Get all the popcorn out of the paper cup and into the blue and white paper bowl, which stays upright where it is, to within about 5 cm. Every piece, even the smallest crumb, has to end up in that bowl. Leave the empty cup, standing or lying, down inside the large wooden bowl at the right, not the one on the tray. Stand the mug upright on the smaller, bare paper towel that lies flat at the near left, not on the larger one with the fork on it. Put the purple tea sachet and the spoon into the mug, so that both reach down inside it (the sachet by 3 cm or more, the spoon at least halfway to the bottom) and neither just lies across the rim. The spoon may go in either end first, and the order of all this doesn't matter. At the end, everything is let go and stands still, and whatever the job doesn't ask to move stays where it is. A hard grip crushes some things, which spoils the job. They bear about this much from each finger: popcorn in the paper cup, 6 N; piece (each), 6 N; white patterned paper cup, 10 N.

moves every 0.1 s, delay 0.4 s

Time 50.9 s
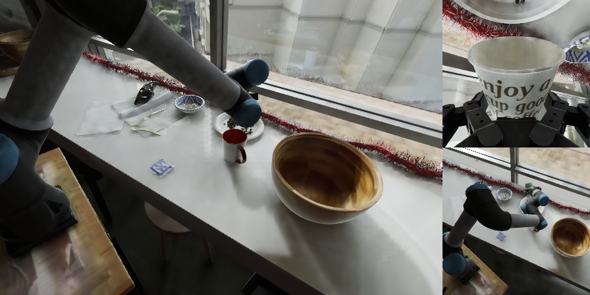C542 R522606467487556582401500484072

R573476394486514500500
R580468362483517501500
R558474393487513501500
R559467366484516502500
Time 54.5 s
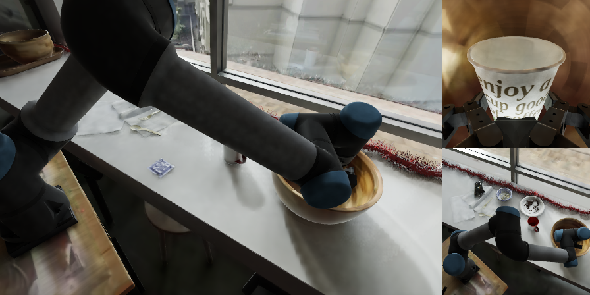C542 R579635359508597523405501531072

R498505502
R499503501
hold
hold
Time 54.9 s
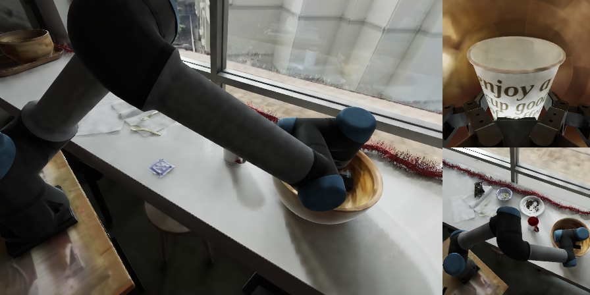C542 R579638359508597521405501531072

R500498500
R501498500
R501498500
R501498500
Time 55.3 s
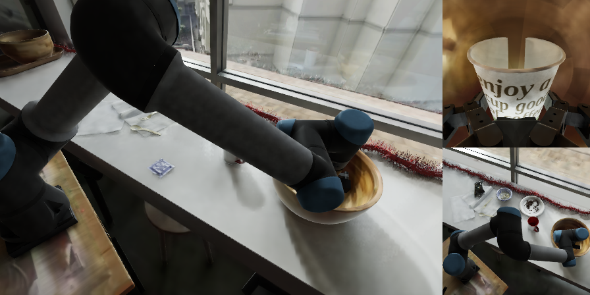C542 R578639359507597521405500531072

R500498500
R500498500
R501498499
R501497499500500500513
R501497499500500500513
R501497499500500500513
R501497499500500500513
R501497499500500500505
R501497499
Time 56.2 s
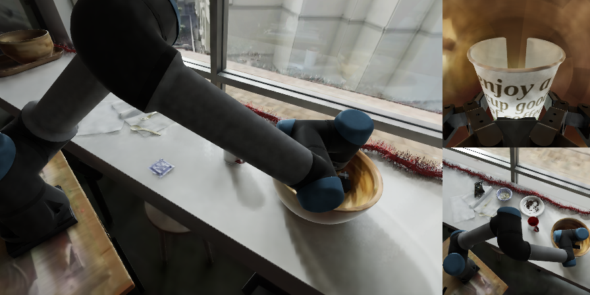C542 R578639359507597522405500531072

R501498499
hold
hold
hold
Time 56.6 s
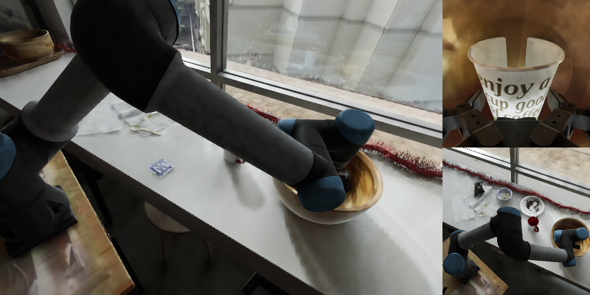C542 R578639359506597522405499530085

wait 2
R499485503
R495445507
R487396514
R475353520
R476373518
R468368518
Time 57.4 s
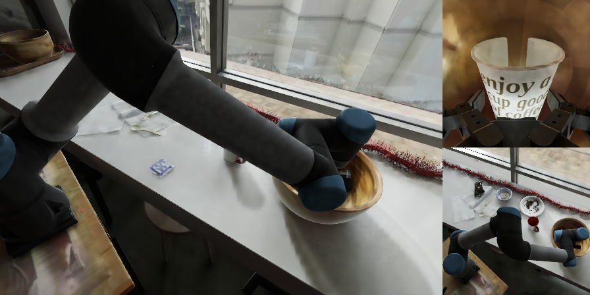C542 R578638359507597522405500531085

R469391515
R475422511
R483450508
R490473505
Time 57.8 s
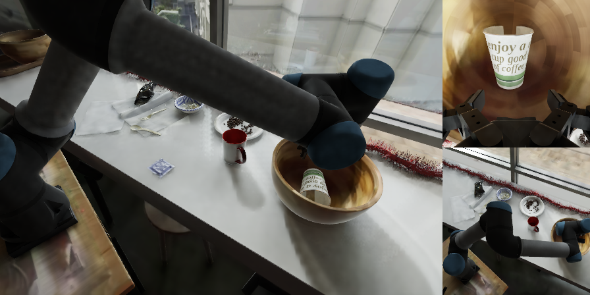C542 R575610362507597522405500531085

R495487503
R497494502
R498498502
R499500502
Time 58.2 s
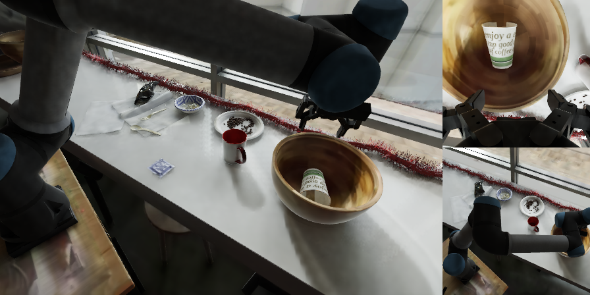C542 R569589365507597522405500531085

hold
hold
hold
hold
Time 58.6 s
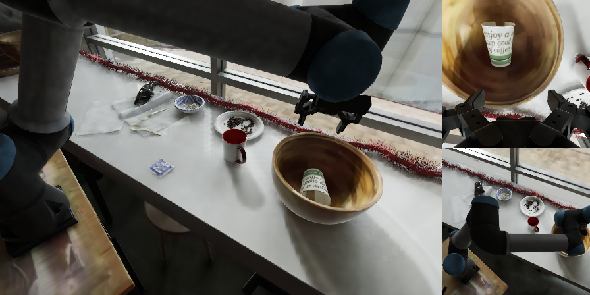C542 R568586365507597522405500531085

hold
R497504503499499500500
R486512513498496500500
R468523527496491500500
R447535542494485500500
R424547555491480501500
R404555562489475501500
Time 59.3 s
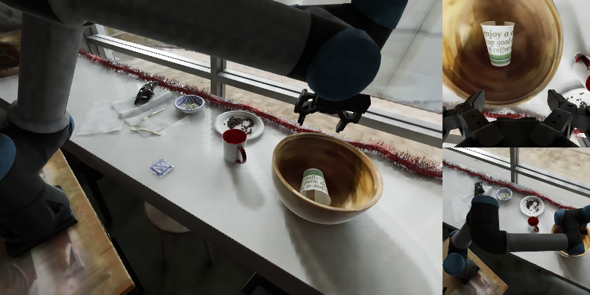C542 R567586366507597521405500530085

R420545549491480501500
R408548548490478500500
R400549543490477500500
R390551540490475500500
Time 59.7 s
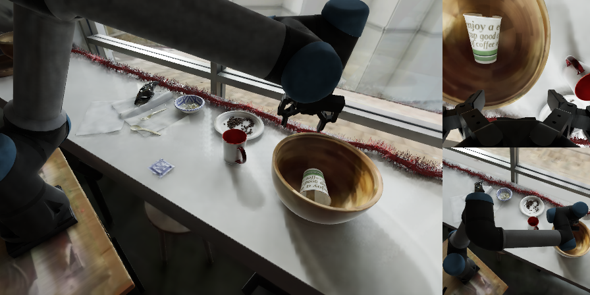C542 R557594375504598517402501520085

R412539530492480500500
R414536524492481500500
R424530517493484500500
R438524512494487500500
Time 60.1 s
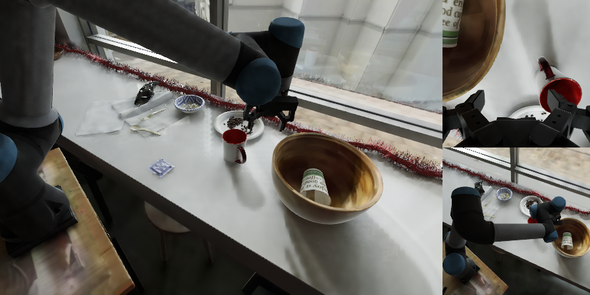C542 R535606388501600509400501502085

R456517508496491500500
R473510504498494500500
R485505502499497500500
R493502501
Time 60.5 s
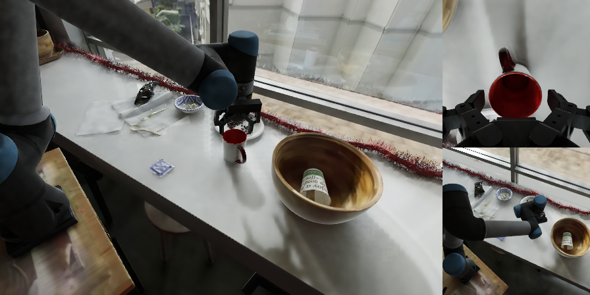C542 R514615394500600503401500485085

R496501500
hold
hold
hold
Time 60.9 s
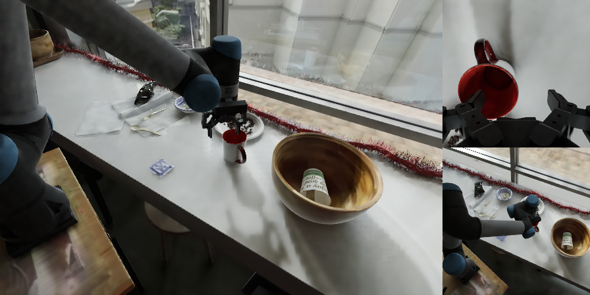C542 R505619396500600500402500479085

hold
hold
hold
R501506500500500500460
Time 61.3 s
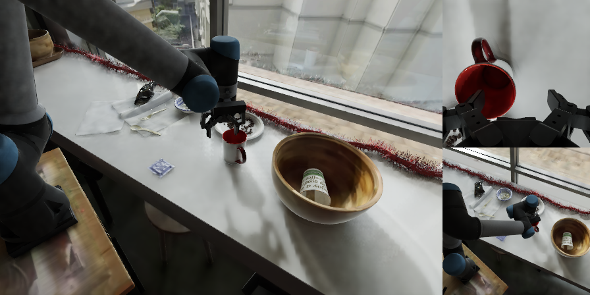C542 R505619396500600500402500479085

R502511499500500500460
R502517499500500500460
R502521499
R502519499500500500460
R501515499500500500460
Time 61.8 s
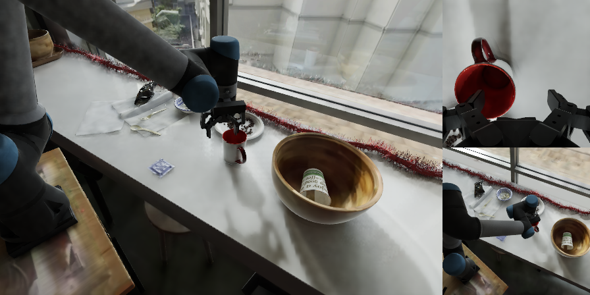C542 R505619396500600500402500479085

R501510498500500501460
R500507498500500501460
R500505498500500501461
R500504499500500501473
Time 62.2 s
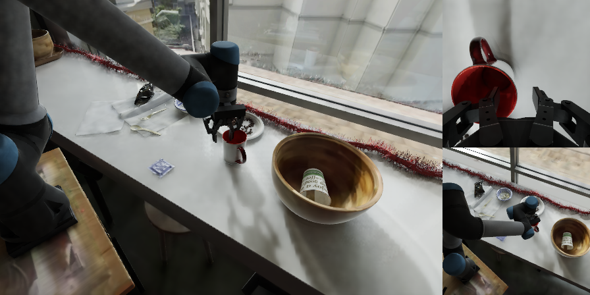C542 R505622396500600500402500479045

R500503499500500501488
R499503499500500501494
R499502499500500501494
R499497499500500501494
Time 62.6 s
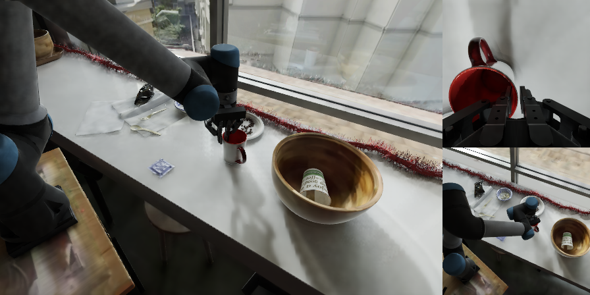C542 R505624396500600500402501478009

R499491499
R499485499
R499480500
R499477500
R500475501
R501474501
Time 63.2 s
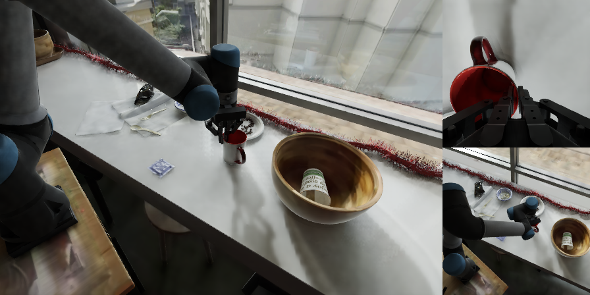C542 R505623396500600500402500478006

R502473501
R502478501
R502483501
R502488501
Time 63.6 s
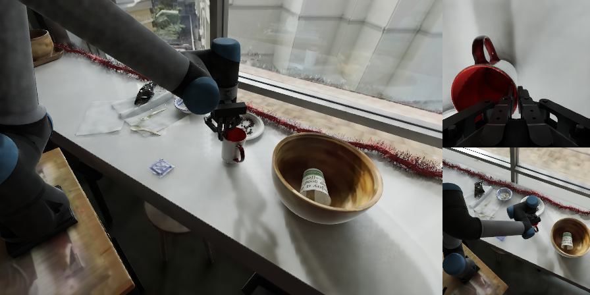C542 R505619395499600500402499478006

R502491501
R502494501
R501496501
hold
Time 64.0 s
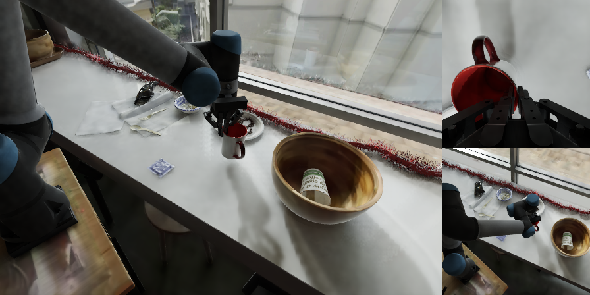C542 R505615395499600500402499478005

hold
hold
R500502500
R500502500
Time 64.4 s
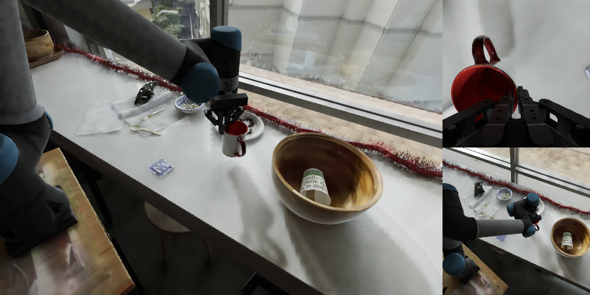C542 R505613396500600500402500478005

R500502500
R500502500
R499502500
R499502500
R499502500
R495502505500498500495
R483501521500490500495
R464501545500478500495
R439500572501464499495
R411499596501450499495
R423498580502457499495
R400497590502448499495
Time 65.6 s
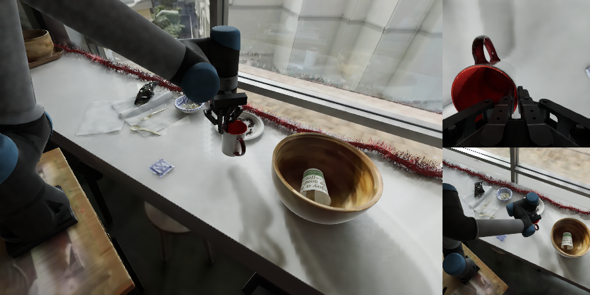C542 R504613397500600500403500476005

R423497565502461499495
R395497575502450499495
R367497581502439499495
R387497565502448499495
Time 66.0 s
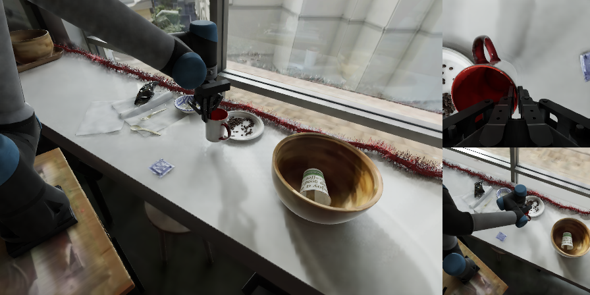C542 R488614416500600501416500445005

R361497565503439499495
R395497545502454499495
R371497543503445499495
R402497529502459499495
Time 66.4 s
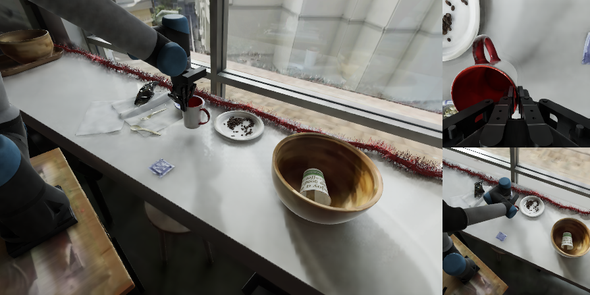C542 R464614435499600502445501417005

R378497527503449500495
R362497520503443500495
R387497514502453500495
R379497506503451500495
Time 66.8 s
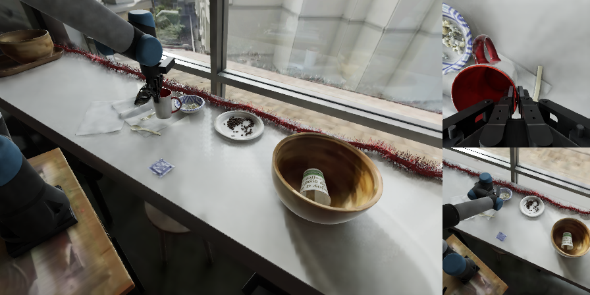C542 R435614448499600503486503401005

R385498499503453499495
R394498494503456499495
R414498493502464499495
R442497494502476500495
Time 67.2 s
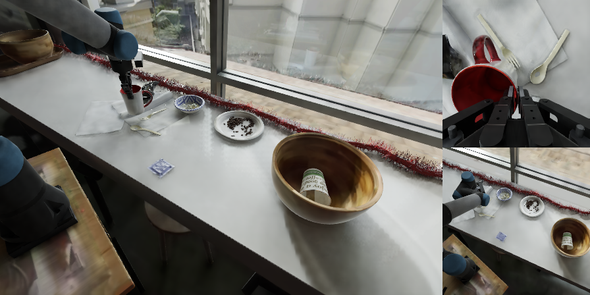C542 R406614454497600504528505404005

R465497496501485500495
R482497498501492500495
R491497499501496500495
R496497499
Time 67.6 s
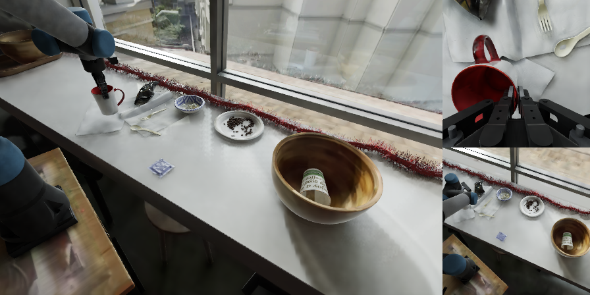C542 R381614454496600505560506420005

R498497500
R499498500
hold
hold
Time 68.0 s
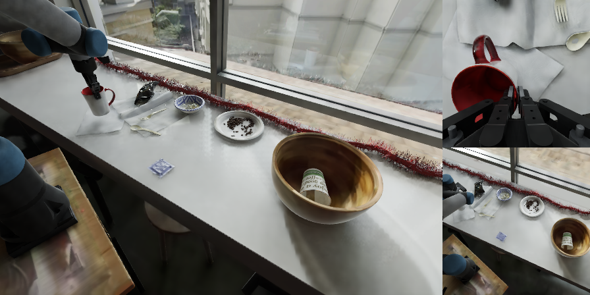C542 R374614453495600505567507426005

hold
hold
hold
R501510499499500501495
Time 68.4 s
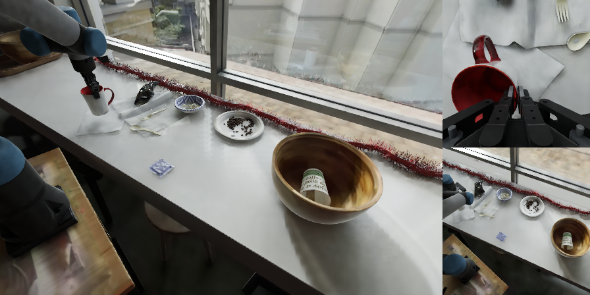C542 R374613453495600505567507427005

R502528496498500501495
R503538494498500502495
R503535494
R502526495
R502516497
R501509498
R501505499
R501503499
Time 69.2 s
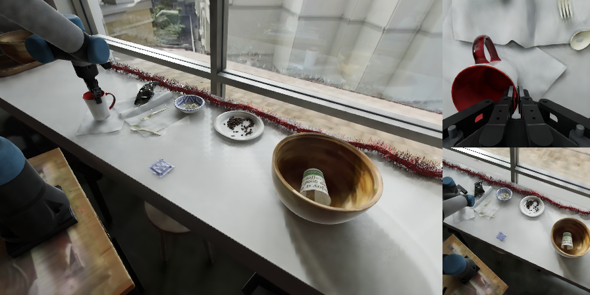C542 R374620452494600505567507427005

hold
hold
hold
hold
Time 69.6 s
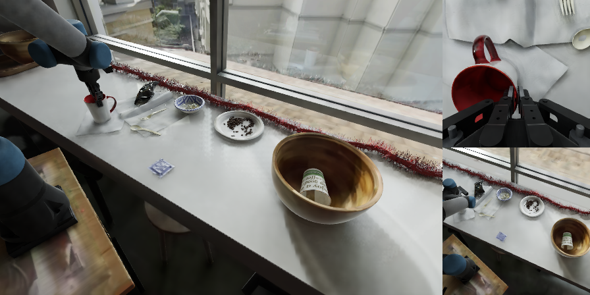C542 R375622452494600504567507427005

R500499500500500500540
R500498500500500500540
R500493500500500500540
R500488500500500500540
R500483501500500500540
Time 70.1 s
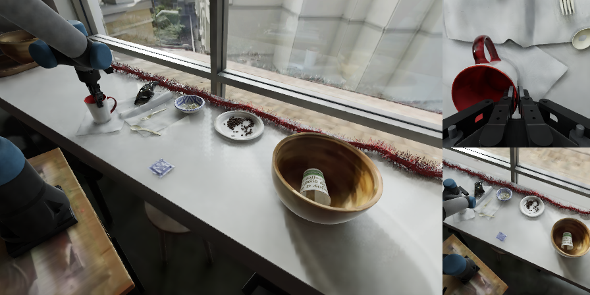C542 R375623451493600504567507426005

R500479501500500500540
R500477501501500500540
R500476501501500500540
R500481501501500500535
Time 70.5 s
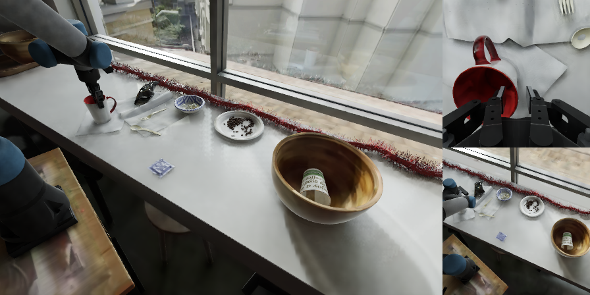C542 R375622451493600503567507426036

R500486501501500500524
R500491501501500500509
R500494501
R500497501
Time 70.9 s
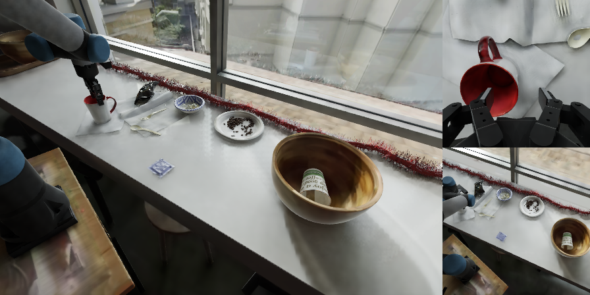C542 R375617451493600503567507426069

hold
hold
hold
hold
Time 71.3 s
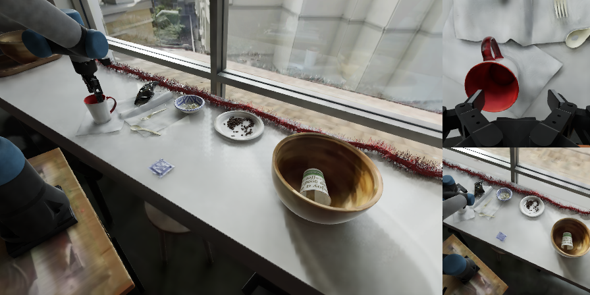C542 R375615451493600504567507426085

R507503499499503500500
R527507493499510500500
R556513482498522499500
R587521466497535499500
R614527447497548499500
R596523452497541499500
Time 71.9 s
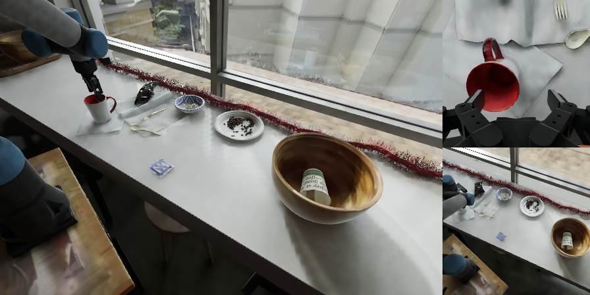C542 R375614451493600505567508426085

R605526436497549499500
R607528419497555499500
R585522431497545499500
R586525415497552499500
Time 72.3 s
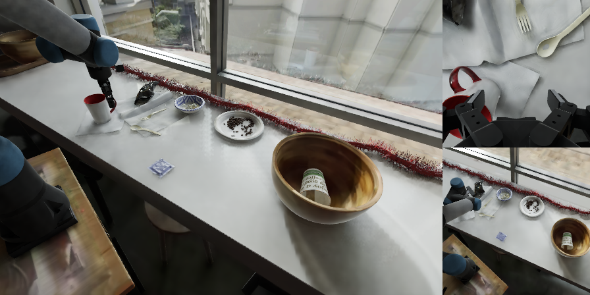C542 R393618445495600504547506412085

R580525405496555499500
R561520422497544499500
R555521415497547499500
R545520416497545499500
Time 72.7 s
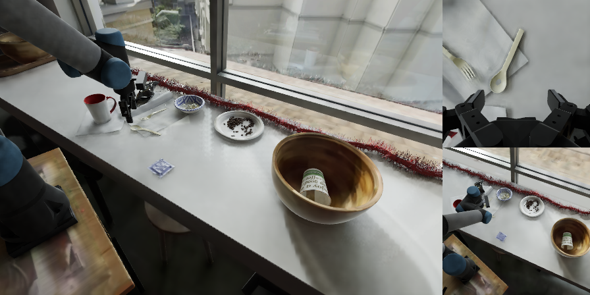C542 R418624429497600504508504400085

R537518420497542500500
R526515434498535500500
R516510454498524500500
R508506472499514500500
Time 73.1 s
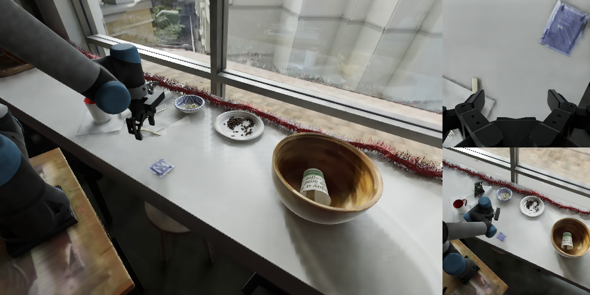C542 R435629409499600502468502405085

R503504485499508500500
R501502493499504500500
R500501496
R499501498
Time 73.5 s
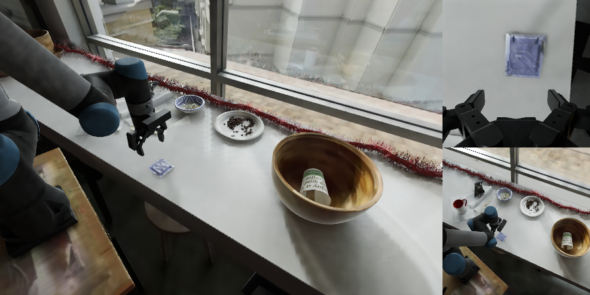C542 R442633393500600501441501419085

R499501498
R499501499
hold
hold
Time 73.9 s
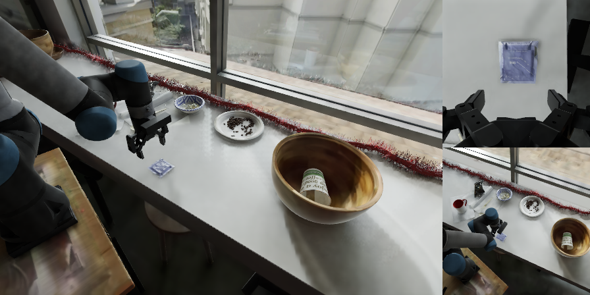C542 R443633391500600500437500422085

hold
R500509500
R501527500
R500545499
R499549498
R499539498
R499526499
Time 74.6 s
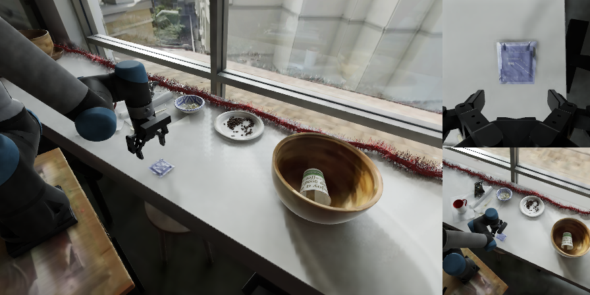C542 R443634390500600500437500422085

R499514499
R500507500
R500503500
hold
